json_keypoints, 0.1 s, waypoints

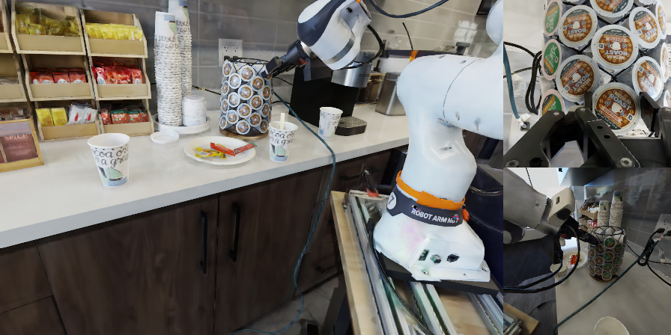R 462 380 238, 41 69 -60, -86 52 1, 50. Camera -521 286 376, 89 11 -45, 17 -98 9
{"arm": {"points": [413.2, 298.2, 310.0, 492.2, 362.4, 237.5, 432.4, 398.5, 237.9]}}

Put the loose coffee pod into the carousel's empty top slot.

{"arm": {"points": [412.8, 298.0, 310.8, 499.7, 357.2, 238.2, 424.5, 402.9, 238.8]}}
